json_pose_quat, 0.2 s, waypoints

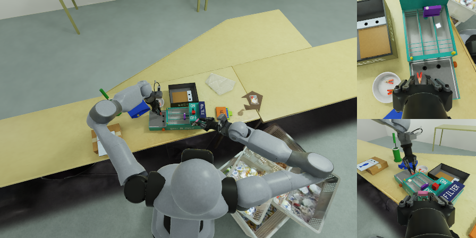R 449 -43 199, 48 65 -58, 80 -60 -1, 30. L 566 220 62, 0 -25 -97, -100 0 0, 28. Camera -95 41 1249, 46 3 -89, 6 -100 0
{"right": {"position": [0.449, -0.043, 0.199], "rotation": [0.208, -0.796, -0.397, -0.405], "gripper": 0.030}, "left": {"position": [0.566, 0.220, 0.062], "rotation": [0.088, 0.702, -0.702, 0.087], "gripper": 0.028}}

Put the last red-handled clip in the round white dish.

{"right": {"position": [0.449, -0.042, 0.199], "gripper": 0.000}, "left": {"position": [0.567, 0.219, 0.061], "rotation": [0.090, 0.698, -0.705, 0.090], "gripper": 0.022}}
